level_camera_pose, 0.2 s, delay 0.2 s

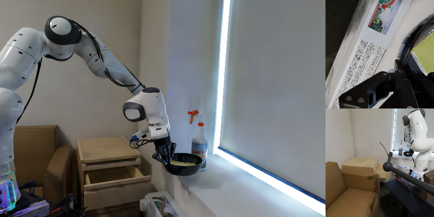R 34 353 932, 24 95 20, 69 -31 66, 6. Camera 498, 0 11 99, 100 -3 0
R509588483524595520569469566006

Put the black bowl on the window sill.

R527590476524595520573468560000
